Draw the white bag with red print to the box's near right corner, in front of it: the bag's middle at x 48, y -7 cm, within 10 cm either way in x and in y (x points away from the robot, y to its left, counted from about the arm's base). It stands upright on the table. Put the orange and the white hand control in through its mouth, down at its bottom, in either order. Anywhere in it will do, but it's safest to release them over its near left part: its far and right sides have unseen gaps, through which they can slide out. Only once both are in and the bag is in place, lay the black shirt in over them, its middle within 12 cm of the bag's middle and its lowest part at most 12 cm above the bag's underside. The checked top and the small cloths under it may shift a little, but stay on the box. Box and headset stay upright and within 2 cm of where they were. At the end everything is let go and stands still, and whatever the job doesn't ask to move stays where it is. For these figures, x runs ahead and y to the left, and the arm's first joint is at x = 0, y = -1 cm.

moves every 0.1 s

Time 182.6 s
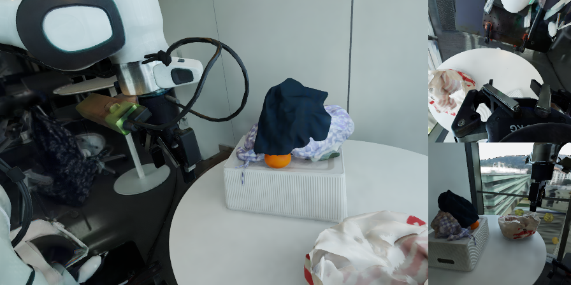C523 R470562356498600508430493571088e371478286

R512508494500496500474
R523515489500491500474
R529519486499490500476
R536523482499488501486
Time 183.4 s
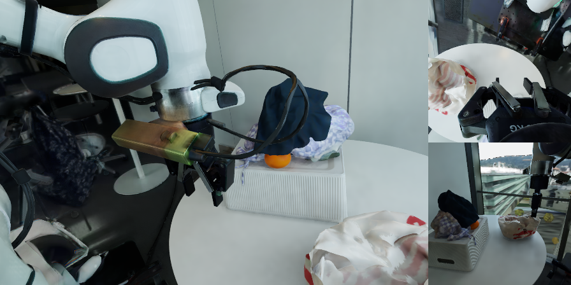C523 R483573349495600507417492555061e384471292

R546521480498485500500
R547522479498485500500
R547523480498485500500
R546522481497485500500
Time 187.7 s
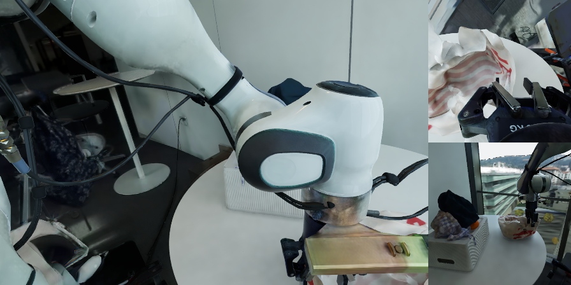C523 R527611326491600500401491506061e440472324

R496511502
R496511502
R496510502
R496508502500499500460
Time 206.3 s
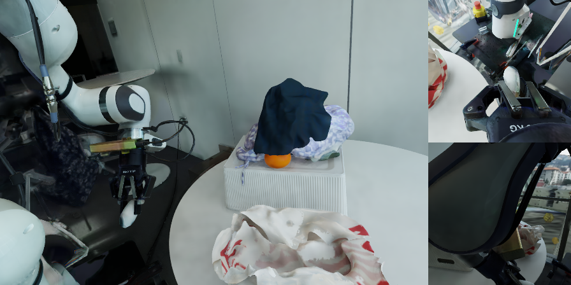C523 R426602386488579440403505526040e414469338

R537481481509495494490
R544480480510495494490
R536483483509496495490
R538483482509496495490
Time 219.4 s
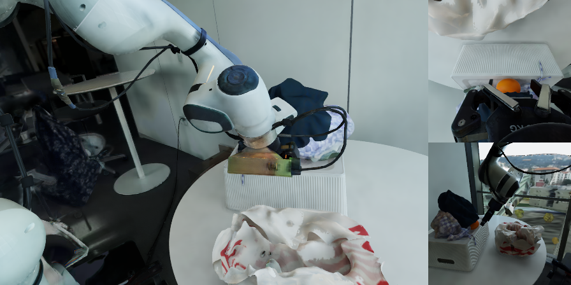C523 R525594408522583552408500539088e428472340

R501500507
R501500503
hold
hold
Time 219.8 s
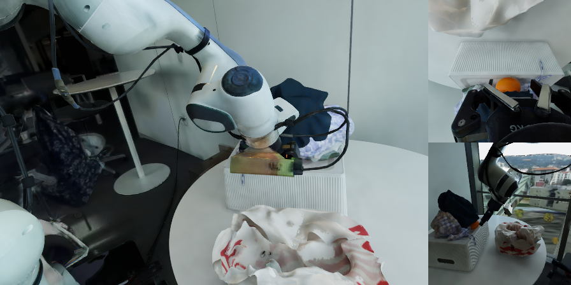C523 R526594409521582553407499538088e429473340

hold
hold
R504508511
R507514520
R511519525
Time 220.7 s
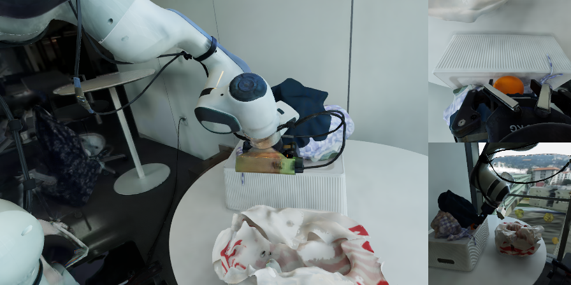C523 R529599419520582553407499536088e432478349

R510503514
R508502512
R507502510
R506502510
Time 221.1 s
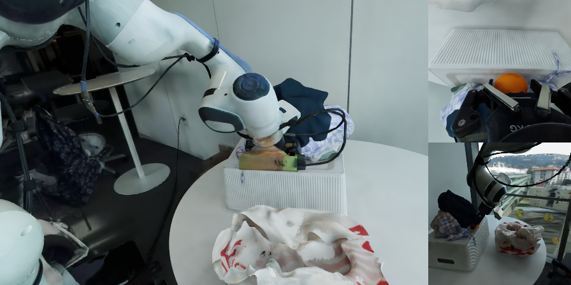C523 R531600422520582553407500536088e434479352

R505502510
R504501509
R503501507
R502500505
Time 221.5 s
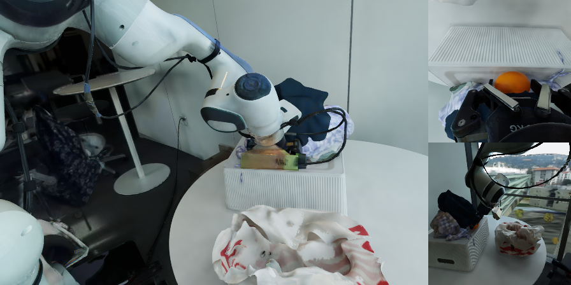C523 R532601424521582553407500536088e434480353

R501500503
R500500503
R500500503
R500500503
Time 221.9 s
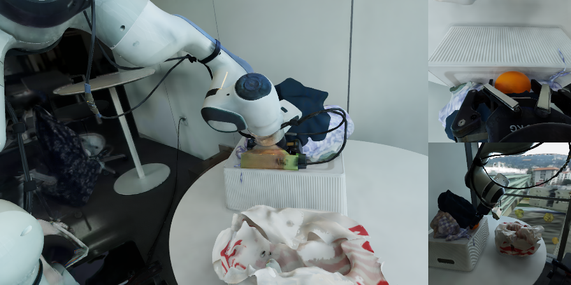C523 R532601424521582553407499537088e434481353

R500499502499502501460
R500499502499501500460
R500499501499500500460
R500500499499500499460
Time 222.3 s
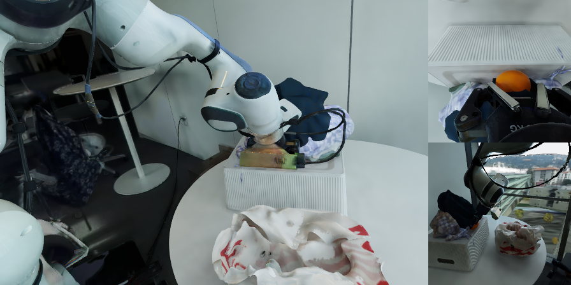C523 R532600425520582554408498538075e434481354

R500501498499500499460
R501501497499500499460
R501501497499500499460
R501501497
R501501497
R501501497
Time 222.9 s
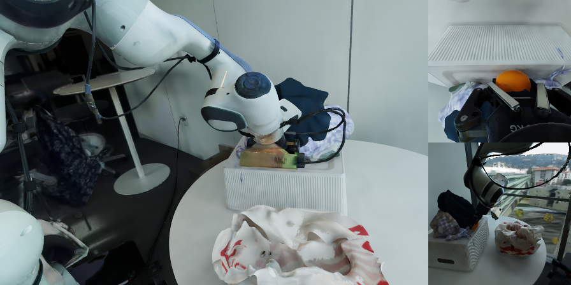C523 R532600425521582553408498538075e434481354

R500501498
R500501498
hold
hold
hold
hold
hold
R499501499
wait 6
R497495496
R496489493
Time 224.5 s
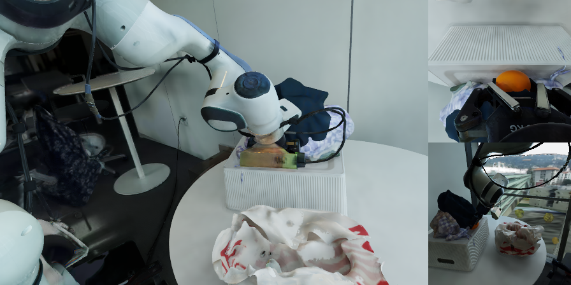C523 R533600424521582553407500538075e434481353

R491486480
R486483468
R480480459500500503490
R476479452499499504490
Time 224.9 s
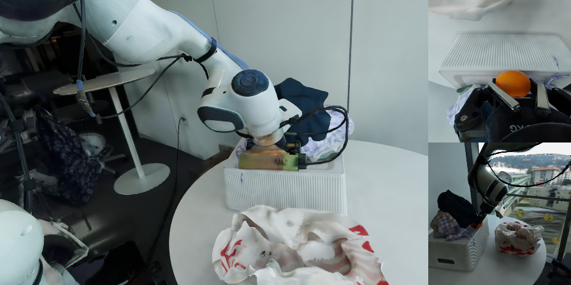C523 R531599416521584550407501537076e433478349

R476478458499499505490
R474476460498500507490
R473475461496499510490
R471474460495499511490
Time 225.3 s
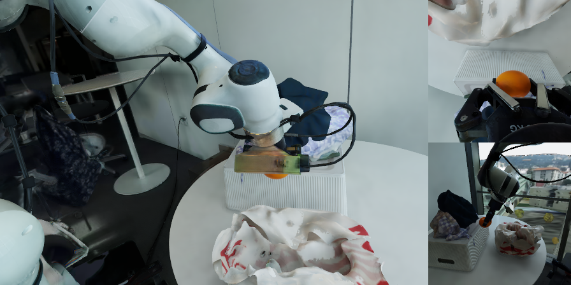C523 R526596402517589543406501535076e429472339

R475476471498500510490
R476480470498500511490
R477484466496500511490
R478487460494500512490
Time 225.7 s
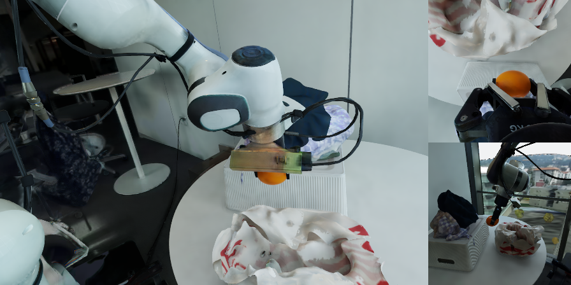C523 R521594392509593536406496533076e427469330

R482487468496501510490
R483488466496501510490
R483489463495501511490
R483491457494501512490
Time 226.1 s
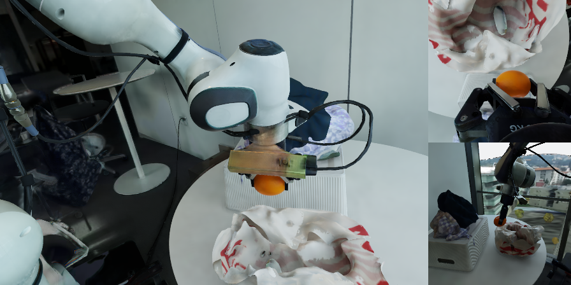C523 R517594381500596527406491532076e426467324

R486490466496501510490
R486490464496501509490
R485490462494501510490
R484491459493501510490
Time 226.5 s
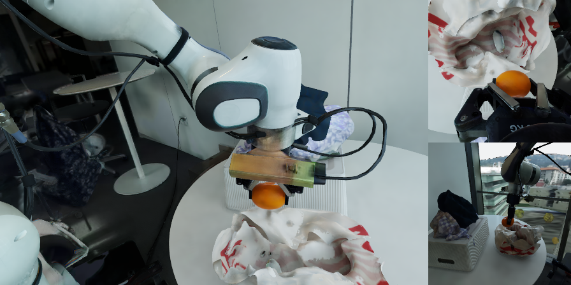C523 R514595369491598519406486530076e425467321

R487490466495502509490
R489489470496502508490
R490489474496502507490
R491489476496502506490
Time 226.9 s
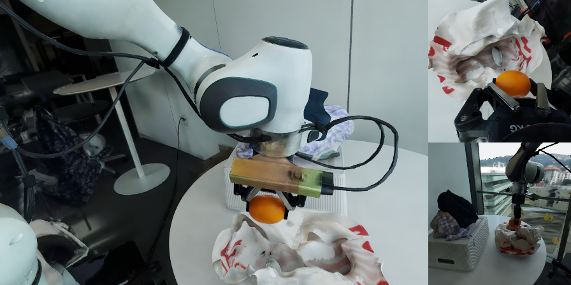C523 R511596359485598512406482530076e425467318

R493488480497502506490
R494488483498503505490
R496487486498503505490
R497487488499503504490
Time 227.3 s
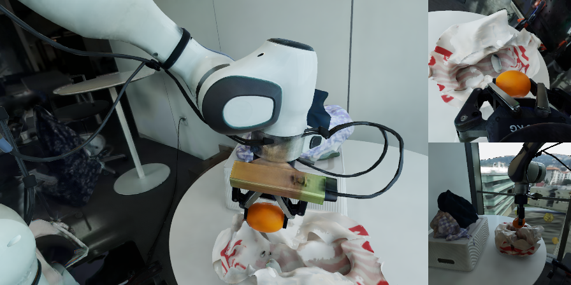C523 R509596354481598508407479530076e425467318

R497487489499503504490
R498487489499503503490
R498486489499503503490
R499486491499503503490
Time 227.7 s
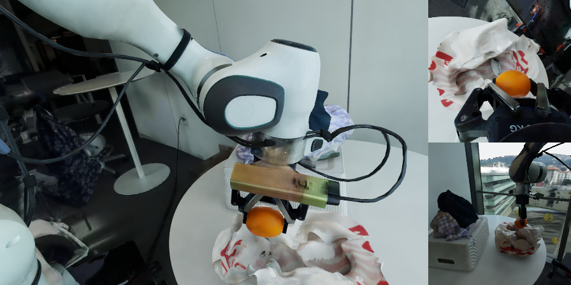C523 R508597352479598506407479530076e425467317

R499486494500503503490
R500486497501504502490
R501486498501504502490
R501486498501504502490
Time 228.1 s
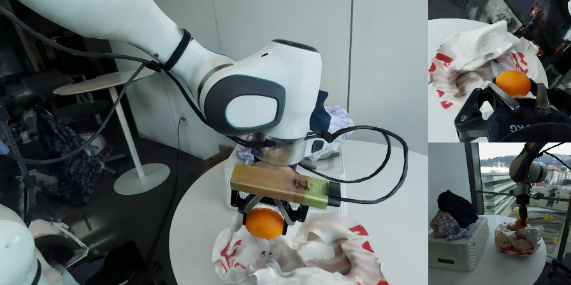C523 R508596351479598506407478530076e425467317

R501486499501504502490
R501487499501503501490
R500491500
R499495500
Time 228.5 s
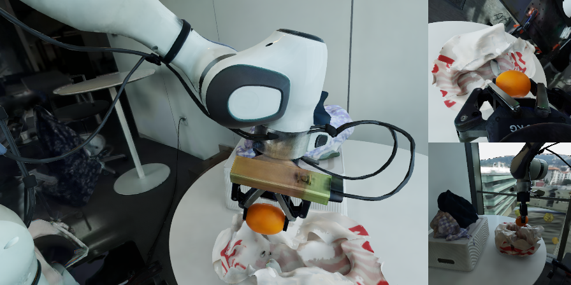C523 R508593350478597507408477533076e424466316

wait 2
R500503500
R500503500
R500503500
R500503500
R500503500
R500503500
R500503500
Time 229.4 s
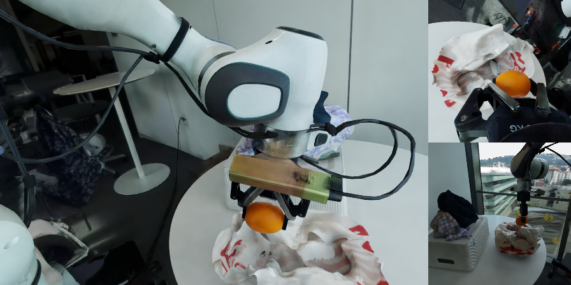C523 R508592350478597508409476533076e424466315

R500502500
hold
hold
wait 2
R498515502
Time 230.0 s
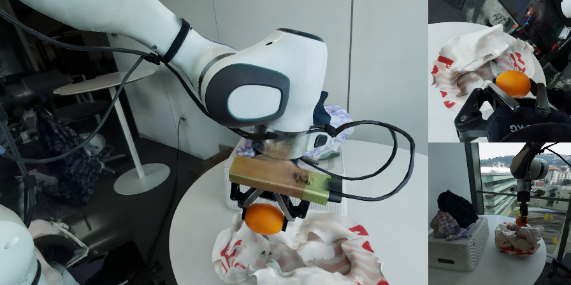C523 R508593350477597507409476533076e425466316

R495530503
R494533504
R492540505
R493543507
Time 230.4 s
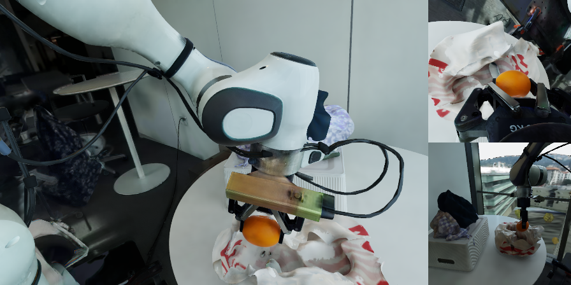C523 R505602350477597506409477533075e427467320

R494541507
R494544506
R494544506
R495542505
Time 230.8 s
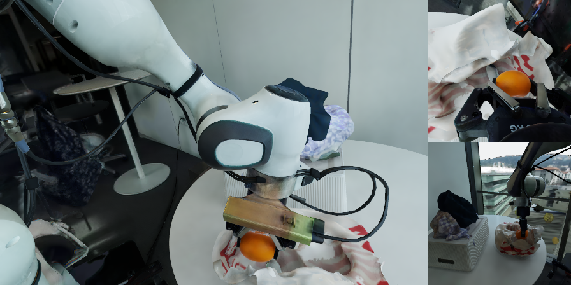C523 R502614352477597506409476533075e431470328

R498530503
R499526502
R500521502
R500519502
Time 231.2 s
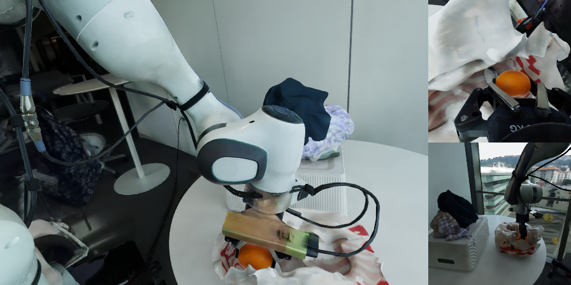C523 R501622353477597505408477533075e435473335

R500518501
R500516501
R501514501
R501512501
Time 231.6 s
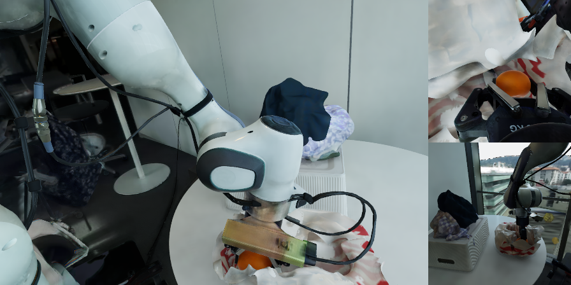C523 R500626353477597505408477533075e437474338

R501512502
R501511502
R502509502
R502507501
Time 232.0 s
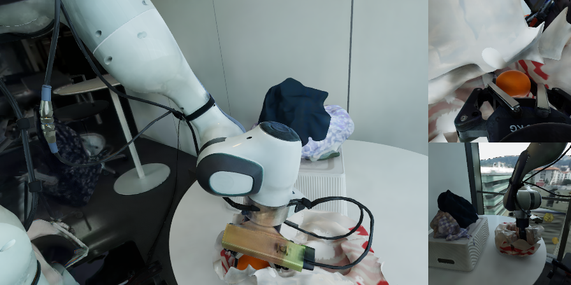C523 R499629353477597505408476533075e438476340

R503504501
R503502501
R504502501503501499490
R504502502503501499490
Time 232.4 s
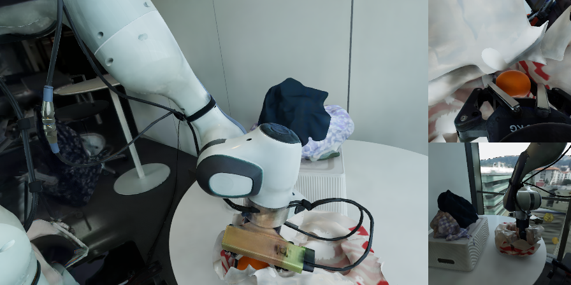C523 R499629353477597506408476533075e438476340

R503501501
R502501500501500499514
R501501500500500500512
R500501501500500500512
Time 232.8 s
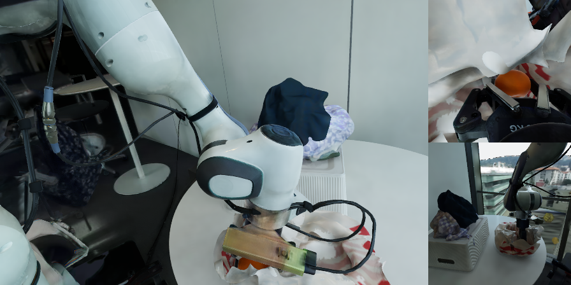C523 R500629353478597507408477533084e439476340

R500501501500500500508
hold
hold
hold
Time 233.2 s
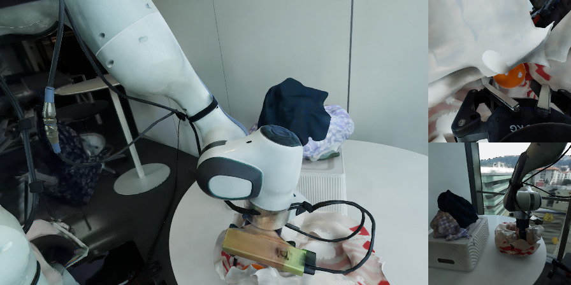C523 R500630353478597507408477533087e439476340

hold
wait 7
R505478498
R509457497
R512436495
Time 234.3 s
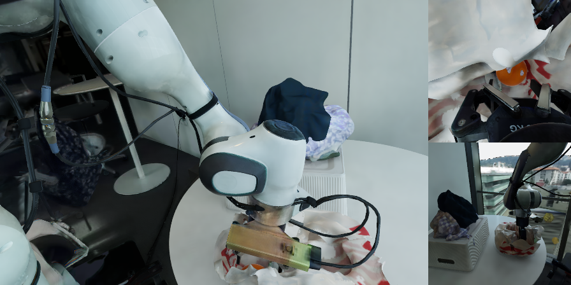C523 R503626352479597506408478531087e437475337

R511420496
R508412497
R506411497501502501500
R506415505502503501500
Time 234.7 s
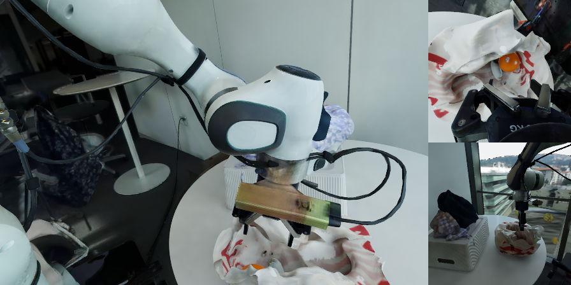C523 R509603352479597508407478531087e429468324

R507420513502503500500
R510429526502503498500
R512437536502503497500
R512444546502502497500
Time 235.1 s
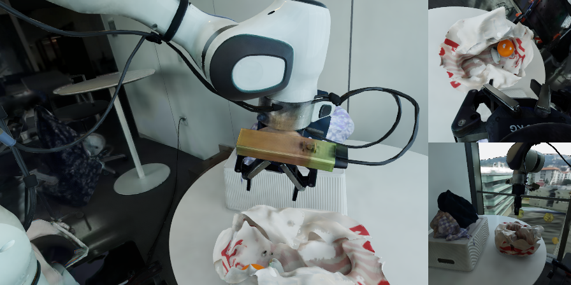C523 R515581361483597514407479531087e423466315

R512448551502502497500
R513450553502503497500
R514450555503504497500
R515451554503504497500
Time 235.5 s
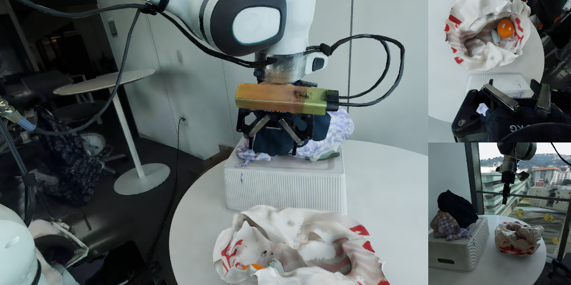C523 R520565377489598519406484530087e422466316

R517452554503504497500
R518454555503504497500
R520455556503504497500
R518463552502503498500
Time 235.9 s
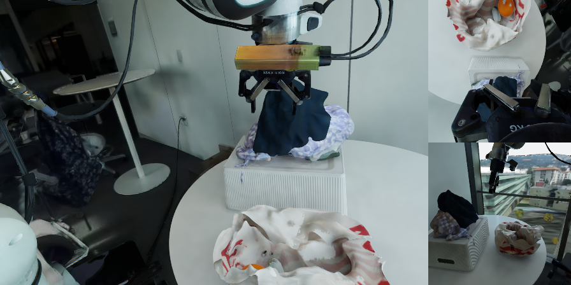C523 R526550394496596526406487531087e424467321

R517470547501503499500
R516476543501503499500
R512486530500503500500
R512488531500503500472
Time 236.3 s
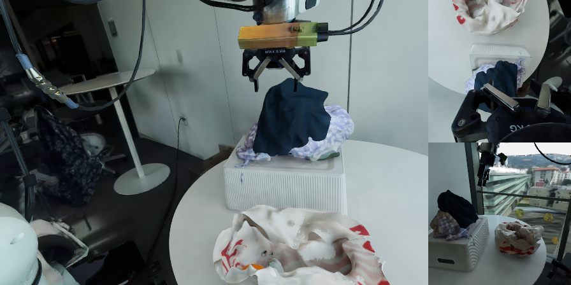C523 R531542406499595530405490531086e426468327

R512489534500504500472
R514487540501504499474
R510490533500503500484
R512493535500503499493
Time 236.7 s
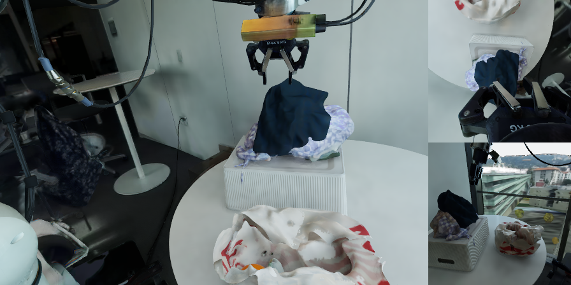C523 R534538416502594533405491531059e429470333

R514495538500503499500
R516495543501504499500
R513497535501504499500
R515500537501504499500
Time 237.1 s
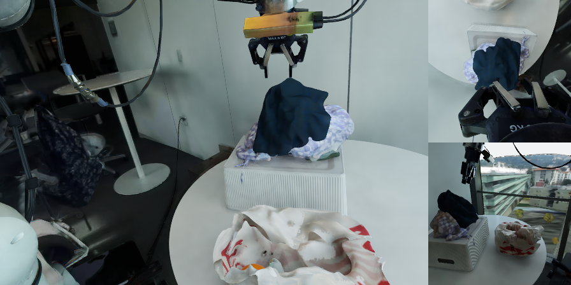C523 R537537427504593535405492531059e433473340

R517502540501504498500
R520501545502504497500
R517502537501504498500
R519503538501504498500
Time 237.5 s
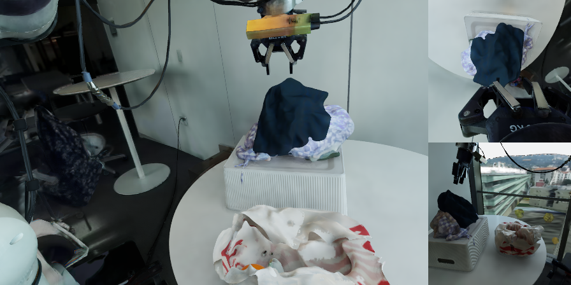C523 R541537438507592537405494532059e436478346

R520503540502504497500
R521503544503504497500
R518503537502503498500
R517503534502503498500
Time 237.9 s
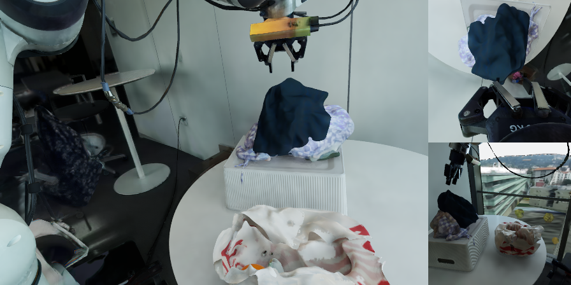C523 R545538448509591540406495532059e440483352

R516502530501503498500
R514501528501504498500
R511501525501504499500
R509501522501503499500
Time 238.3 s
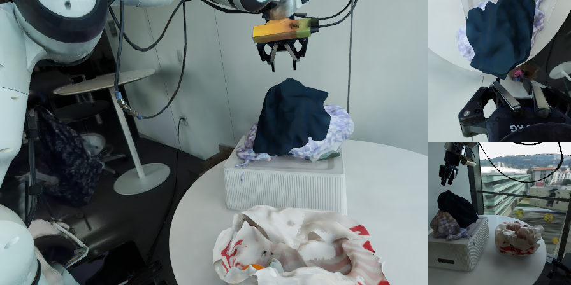C523 R549538455512590541406497533059e444488356

R508501518501503500500
R508500516501503500500
R507500515501503500500
R505501514
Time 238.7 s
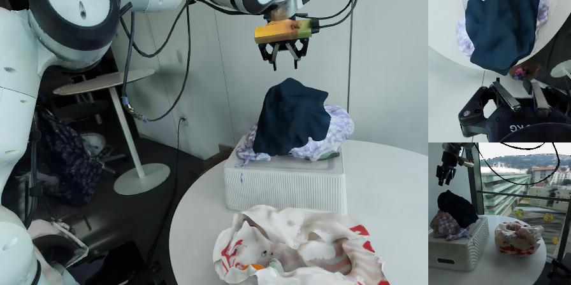C523 R551538458513590543406498533059e446491359

R504501514
R503501511
R502501508
R500501505
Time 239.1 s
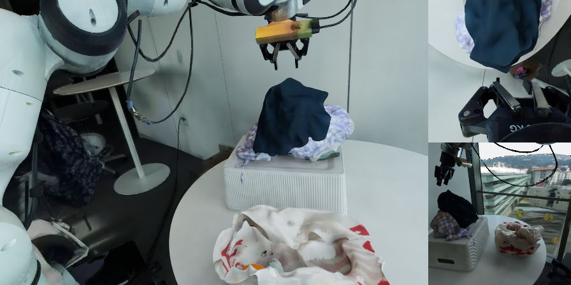C523 R552538461514589543406498534059e447493360

R499501504
R497501503
R497501502
R498501501
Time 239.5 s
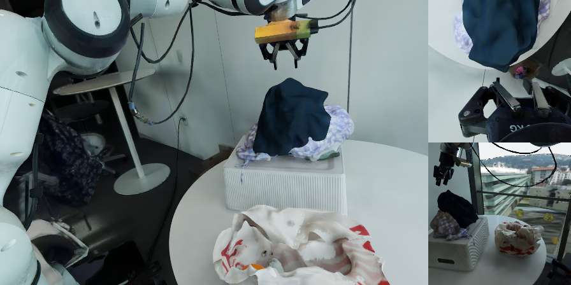C523 R552538462513589543406497535059e448494360

hold
hold
hold
hold
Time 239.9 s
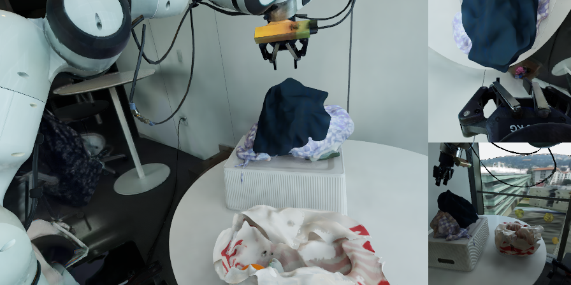C523 R551538462513590543407497536059e448494361

hold
R501509500
R502518502
R503524503
R504526503
R504523503
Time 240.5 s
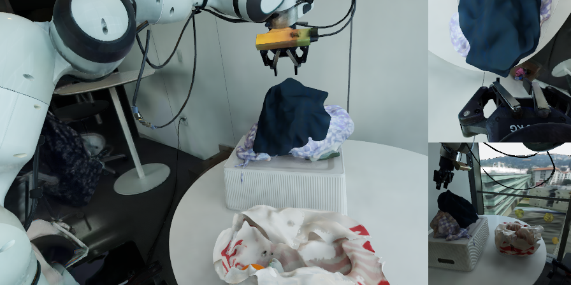C523 R552544462512590541407496536059e449496362

R503515502
R502511501
R501509501502499498500
R501510501502499498500
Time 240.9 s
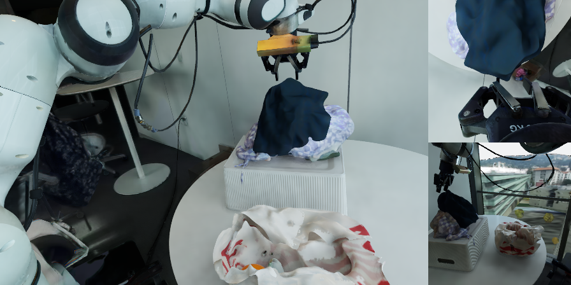C523 R553548463512590541407496536059e449497363

R501511501501499498500
R501512501
R502511501501499497500
R502508500501499497500
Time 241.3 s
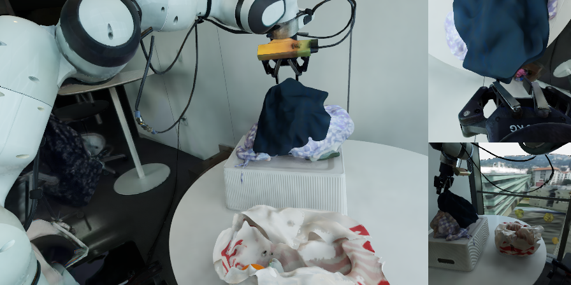C523 R553551464512590541407496537059e449498363

R501505499501498498500
R500503499501498498500
R500502499501498498500
R500502499501498498500
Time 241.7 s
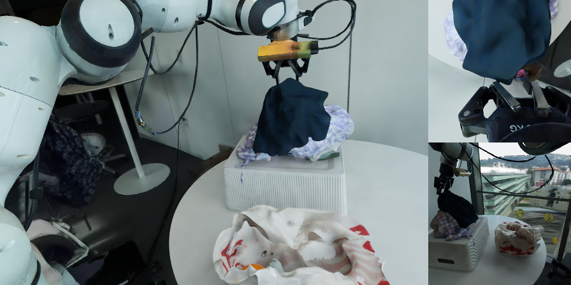C523 R553551464513590541407496537059e449498363

R500502499501498498500
R499502499501498498460
R498501499501499499460
R497499499501499500460
